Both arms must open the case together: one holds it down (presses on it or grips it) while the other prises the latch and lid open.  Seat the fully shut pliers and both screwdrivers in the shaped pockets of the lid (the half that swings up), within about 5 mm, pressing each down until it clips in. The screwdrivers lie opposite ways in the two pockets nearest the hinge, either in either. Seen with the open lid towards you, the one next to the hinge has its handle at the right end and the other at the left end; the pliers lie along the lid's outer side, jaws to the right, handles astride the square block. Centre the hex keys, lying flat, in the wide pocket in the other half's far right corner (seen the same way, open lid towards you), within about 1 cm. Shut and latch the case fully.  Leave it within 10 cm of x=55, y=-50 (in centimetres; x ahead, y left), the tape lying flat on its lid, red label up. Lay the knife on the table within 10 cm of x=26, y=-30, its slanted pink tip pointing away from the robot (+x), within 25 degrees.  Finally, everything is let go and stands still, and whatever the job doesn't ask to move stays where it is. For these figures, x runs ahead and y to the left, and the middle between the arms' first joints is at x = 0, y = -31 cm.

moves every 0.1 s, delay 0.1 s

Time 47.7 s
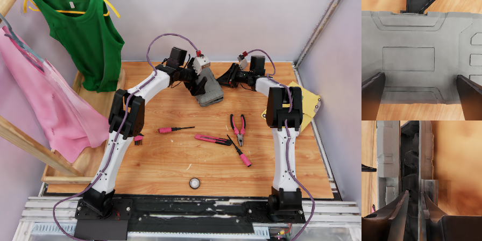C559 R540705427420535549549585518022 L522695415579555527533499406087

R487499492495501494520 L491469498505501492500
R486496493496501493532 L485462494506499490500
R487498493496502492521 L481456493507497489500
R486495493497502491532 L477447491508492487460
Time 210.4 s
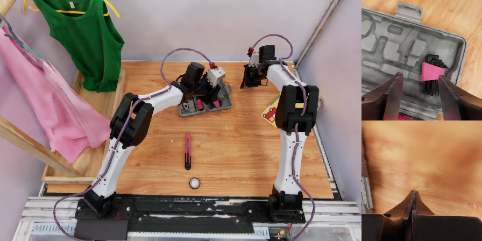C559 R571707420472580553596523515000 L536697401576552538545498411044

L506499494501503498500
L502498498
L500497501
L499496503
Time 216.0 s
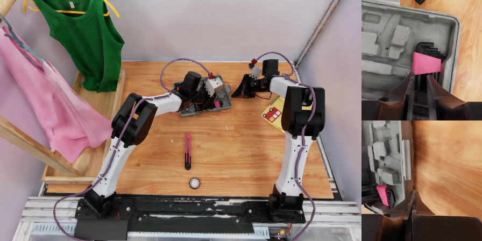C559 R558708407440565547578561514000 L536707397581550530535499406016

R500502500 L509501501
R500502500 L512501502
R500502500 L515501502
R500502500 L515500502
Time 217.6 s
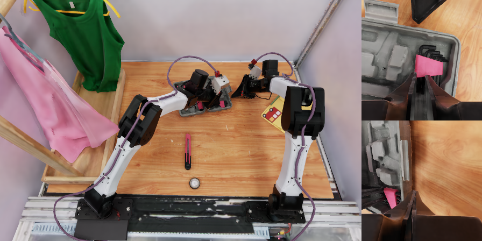C559 R558709407440565547578562513000 L543707398581552529535498406012

L503498501
L502498500
L502498500
L501498500
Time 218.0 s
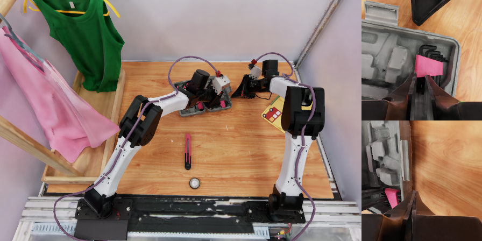C559 R558709407440565547578562513000 L543707399580552530536498407012

L501498500
L504498501
L506497502
L506497502
L503497501
L501498500
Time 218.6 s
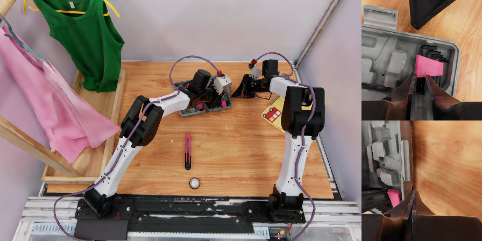C559 R558709407440565547578561514000 L545707399580552530536498407012

L501497500
L499491499500500500500
L497484497498501501500
L496475497
L495466497
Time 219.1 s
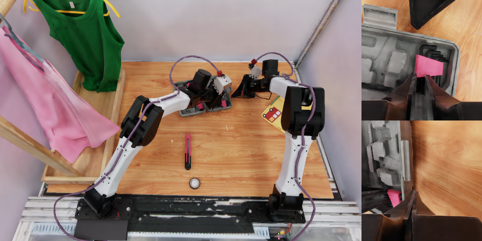C559 R558709407440565547578561514000 L544707399579553530536497407012

L497455500501501499500
L499444503504500497500
L500444504505500495500
L502444506507501494500
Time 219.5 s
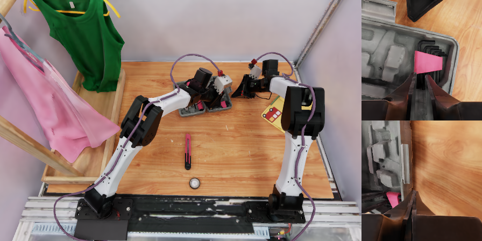C559 R558709407440565547578561514000 L543707397577558527537494407012

L503444507508501493500
L504444507508501493500
L505444508508501492500
L505444508509501492500
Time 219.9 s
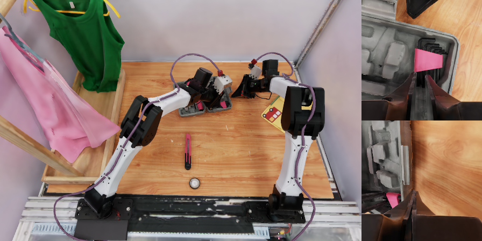C559 R558709407440565547578562513000 L542707397576559527537494407012

L505445508509501492500
L506450509509501492500
L505462507507501494500
L503479506505501496500
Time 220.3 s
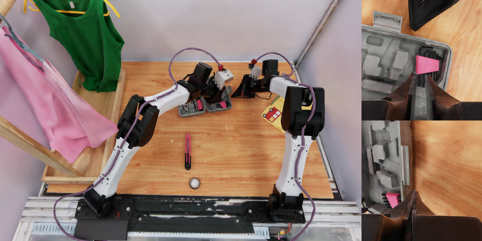C559 R558709407440565547578562513000 L543697397578555529537496407012

L501496504
L500507502
L499510501
L499510501
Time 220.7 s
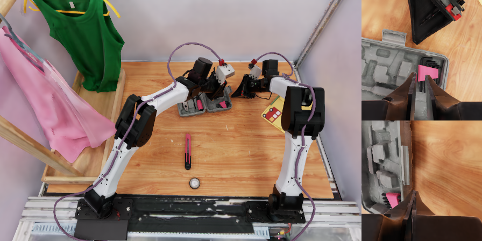C559 R558709407440565547578562513000 L545691398581551530536498407012

L499510501
L498511500
L499511499
L499511499
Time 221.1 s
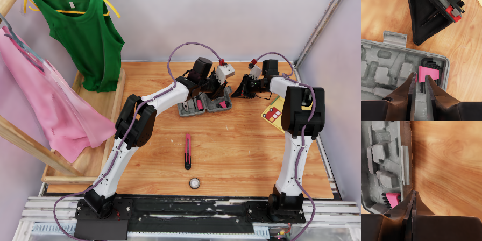C559 R558709407440565547578562513000 L545690399581550531536499407012

L499511499
L499511499
L499510499
L499510499
L499509499
L499505499
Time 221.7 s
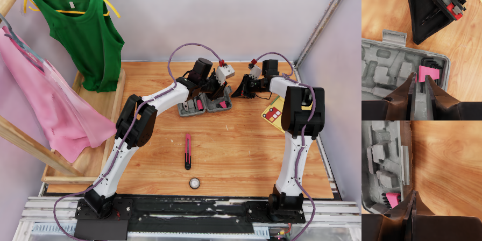C559 R558709407440565547578562513000 L545692399581551530536499407012

L499502499
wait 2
L504506499500500499500
L508511500501499498500
L510519498
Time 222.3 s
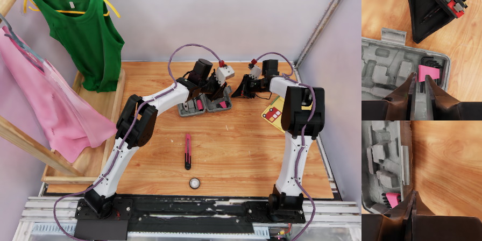C559 R558709407440565547578562513000 L545693399581551530536499407012

L510527497500499500500
L509527495
L508521495
L505515497
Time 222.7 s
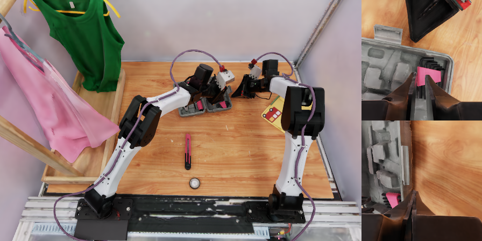C559 R558709407440565547578562513000 L546700398581551530535499406012

L503512500
L502512501500498500500
L501514500
L500515499
